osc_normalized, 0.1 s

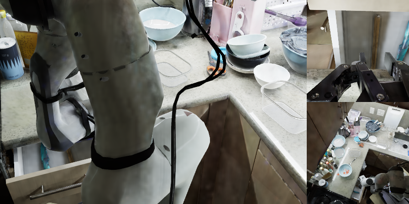R 345 305 -4, 25 15 -96, -51 86 0, 36. Camera -387 -75 784, 76 14 -63, 18 -98 0

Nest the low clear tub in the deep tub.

[0.144, -0.071, 0.056, -0.027, 0.016, 0.023, 0.18]
